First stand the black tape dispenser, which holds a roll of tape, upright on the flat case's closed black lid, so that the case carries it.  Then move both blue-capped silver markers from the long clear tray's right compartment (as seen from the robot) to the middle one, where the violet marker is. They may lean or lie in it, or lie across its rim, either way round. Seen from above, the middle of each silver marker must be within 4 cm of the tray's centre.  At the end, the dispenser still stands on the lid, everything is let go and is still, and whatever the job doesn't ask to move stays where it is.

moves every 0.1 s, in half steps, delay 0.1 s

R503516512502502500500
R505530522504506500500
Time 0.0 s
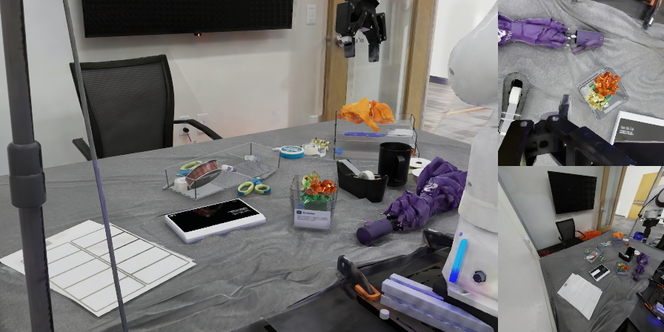C519 R556537512501596472428481433088e596442423

R511554539508508499500
R516572553512512499500
R518576555512514497500
R518578557512514497500
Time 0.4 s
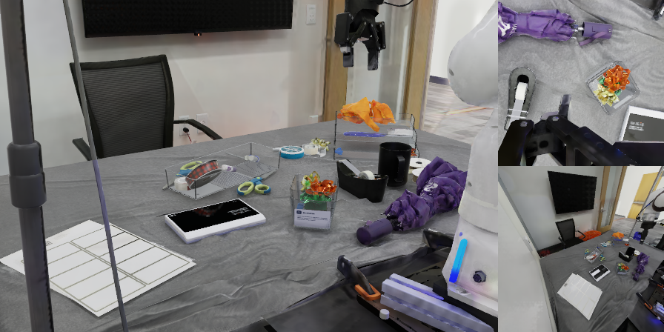C519 R557544517499597475427483434088e594442426

R518578559514516497500
R518580563514516497500
R520580563514516497500
R520582563514516495500
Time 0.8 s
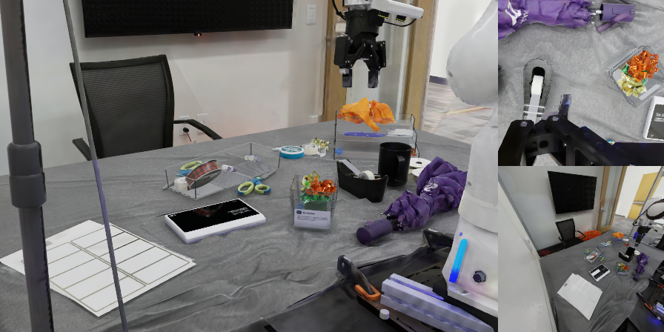C519 R559555525499598481423487438088e591443432

R518582563514518497500
R518582563514518497500
R518582563514518497500
R516582563514518499500
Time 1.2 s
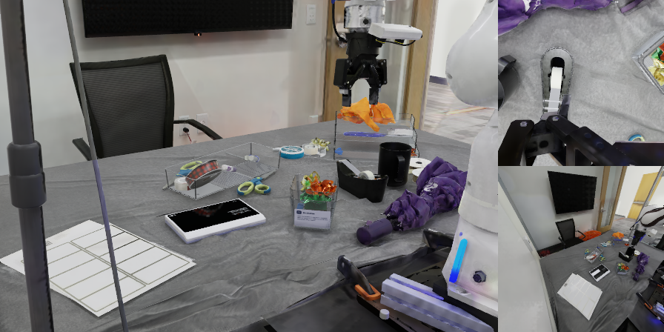C519 R562567534500599488418492443088e587444440

R514580563512518499500
R512574557512516499500
R510564553510514499500
R507552550510514501500
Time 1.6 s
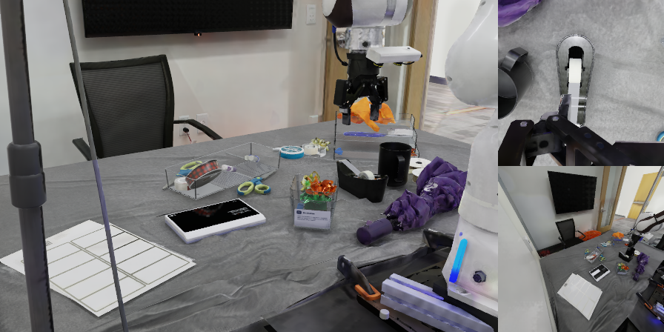C519 R565579541500600493415497448088e583447449

R505536542508512501500
R505528538506510502500
R502522534506510502500
R502520532506508502500
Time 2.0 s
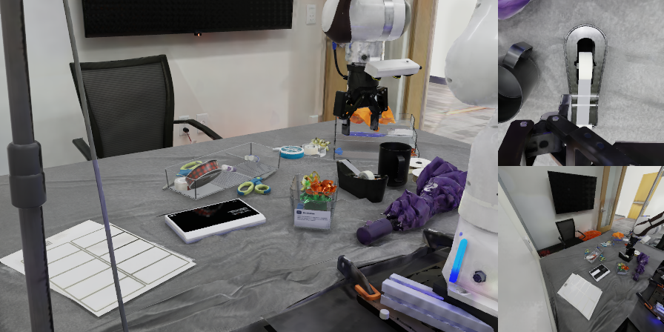C519 R566585545500600497413499451088e581449454

R502518530504508502500
R502518528504508502500
R502516528504508502500
R502516528504508500500
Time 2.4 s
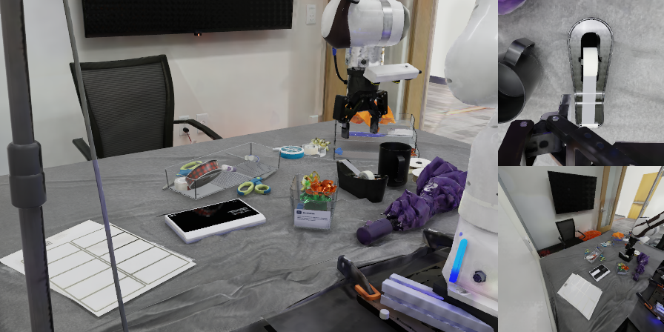C519 R566588547500600498412499452088e580451456

R502514524504506500500
R501510520504506502500
R501506518504506502500
R501502516502506502500
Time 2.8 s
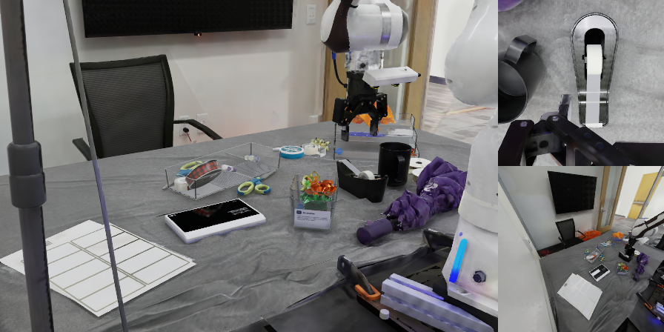C519 R566590549501600499412500453088e579452458

R499500514
R499500514
R499500512
R501502510
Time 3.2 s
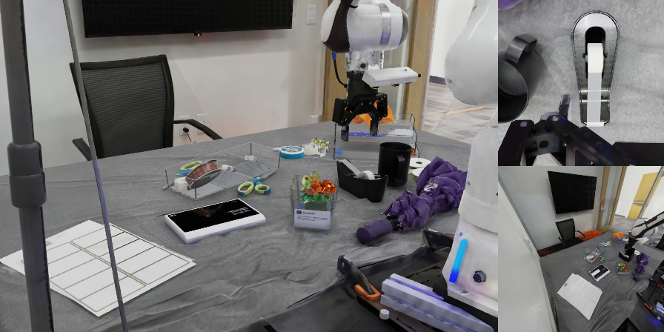C519 R566590549500600499411500454088e579452458

R501502508
R498502504
hold
hold
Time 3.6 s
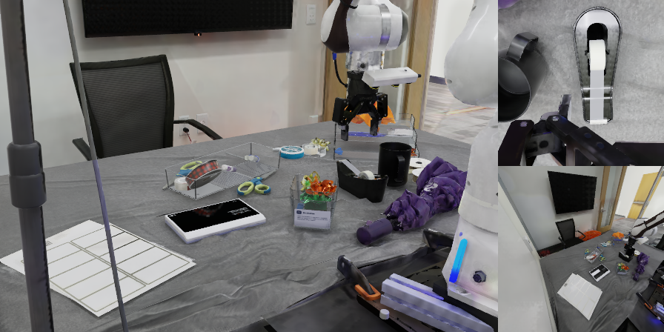C519 R567590551500600499411500455088e579452459

hold
hold
R504512496500496500488
R510526495500494500488
R515544491500492500491
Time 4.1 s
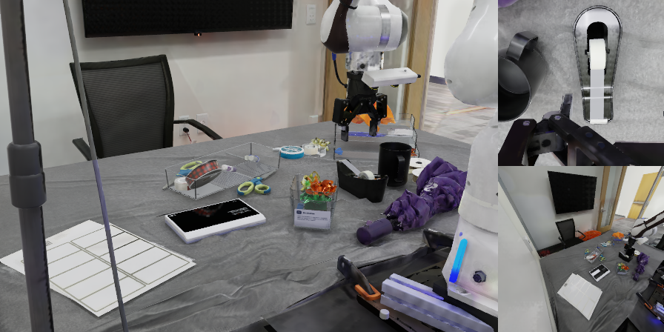C519 R567591551500600500411500455080e579453460

R523558488500488500500
R525568486500486500500
R525570484500486500500
R517576487500488502500
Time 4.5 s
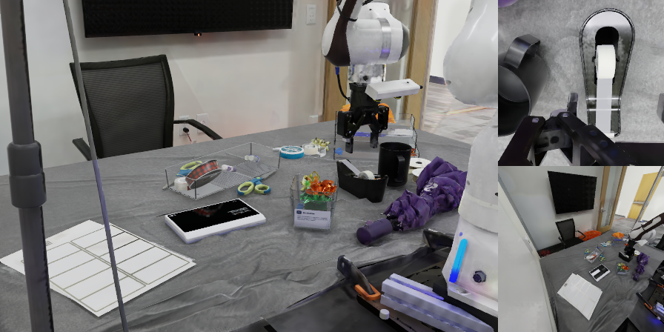C519 R569598551501600500412500453076e577455464

R511580489500490502500
R505560492500492502500
R504556494500494500500
R502548496
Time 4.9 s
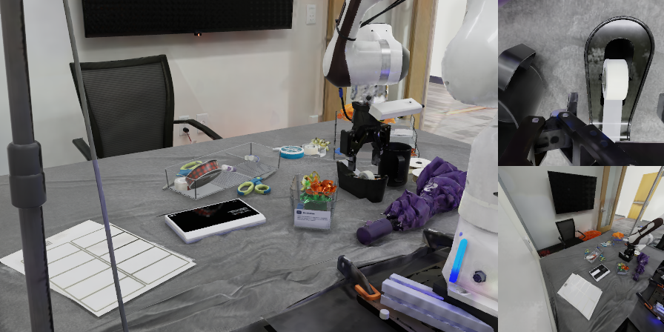C519 R571609549500600500413500451076e576460470

R502544500
R502536502500494502500
R502532504500494502500
R502526504500494500500
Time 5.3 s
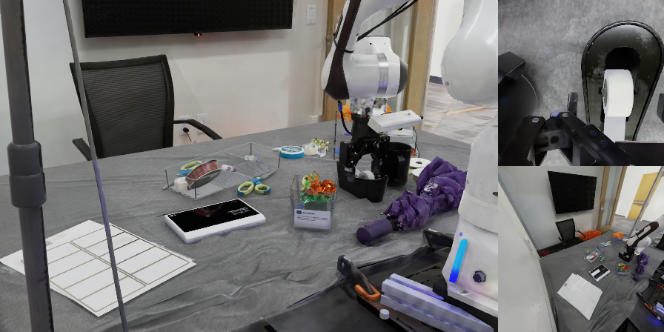C519 R571616548500600500413500451076e575463474

R502522504500494500500
R502522504500494500500
R500520504
R502520502
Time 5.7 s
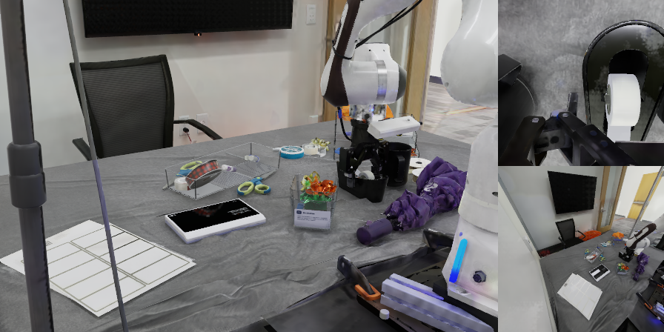C519 R571619549501600500413501451076e574466476

R502518502
R502512502500494502500
R502506502500494502500
R502502504
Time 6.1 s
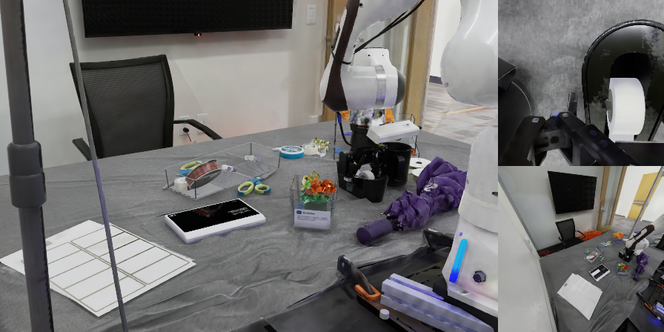C519 R571622549501600500413500451076e574467477

hold
hold
hold
hold
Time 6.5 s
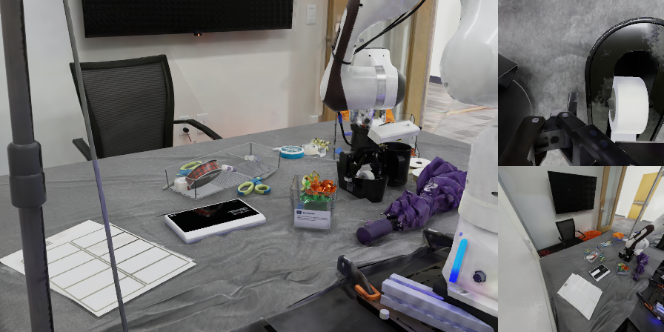C519 R571622549500600500414500449076e574467478

hold
hold
hold
hold
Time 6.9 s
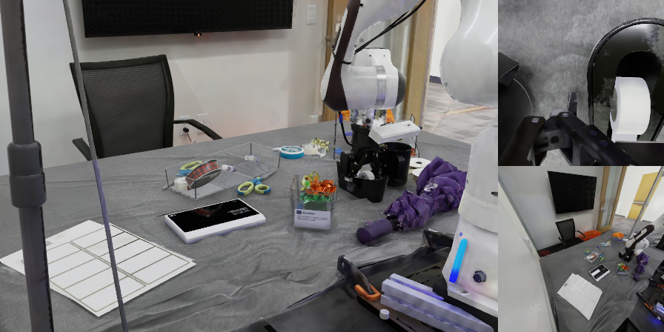C519 R571622549500600500414500448076e574467478

R500500498500500500460
R500500500500500500460
R500500500500500500460
R500500500500500500460
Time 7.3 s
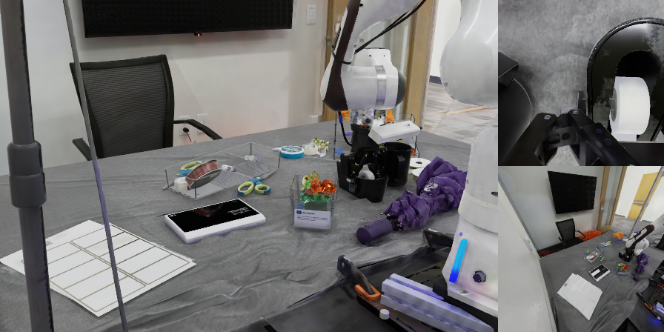C519 R571622549500600500414500448060e574467478

R500500498500500500460
R500500498500500500460
R500500498500500500460
hold
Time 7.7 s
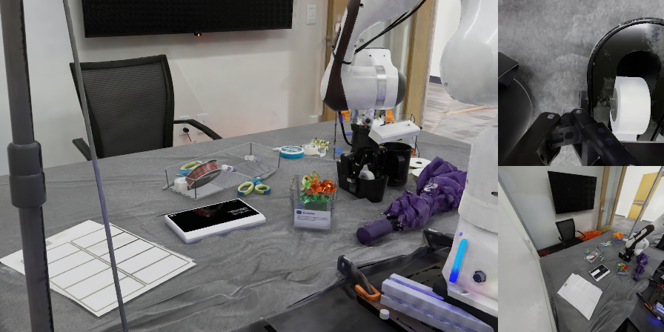C519 R571622549500600500414500448058e575467477

R500478498
R500458498
R500418498500512500490
R500378498500524500490
R495344492500538500490
R487326483498548500490
R488362475498536500490
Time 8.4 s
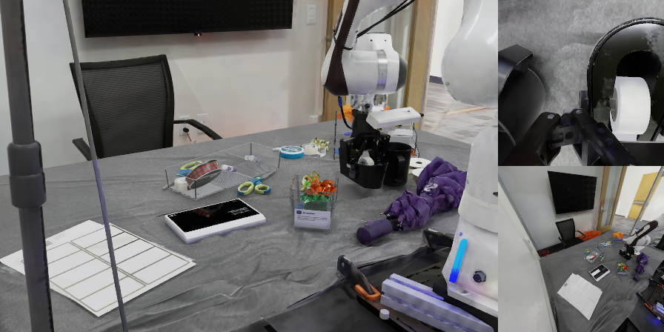C519 R571611552499600501409500459058e575462472

R465382456498538498490
R446400443496544496490
R427428435496546496490
R416446436498544496490
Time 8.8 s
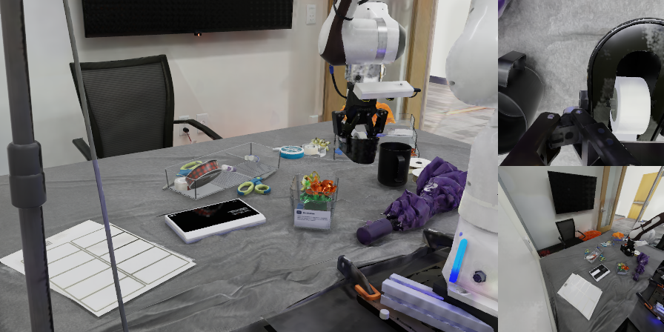C519 R564596550499600501403499478058e576454461

R424462439498540496490
R430472443498540496490
R432476446498540496490
R437476452498538496490
